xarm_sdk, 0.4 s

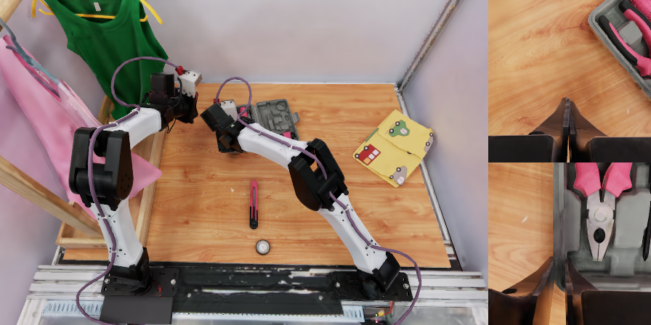R 436 89 28, 61 12 -78, 20 -98 1, 10. L 517 199 104, 71 -38 -60, -46 -89 1, 0. Camera -118 11 854, 51 3 -86, 2 -100 -2
right.set_servo_cartesian([436.2, 88.8, 28.3, 179.6, -38.6, 11.7])
right.set_gripper_position(98)
left.set_servo_cartesian([516.8, 198.9, 104.1, 178.9, -53.4, -26.8])
left.set_gripper_position(0)

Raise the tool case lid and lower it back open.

right.set_servo_cartesian([439.6, 99.5, 52.0, 192.7, -39.8, 4.5])
right.set_gripper_position(0)
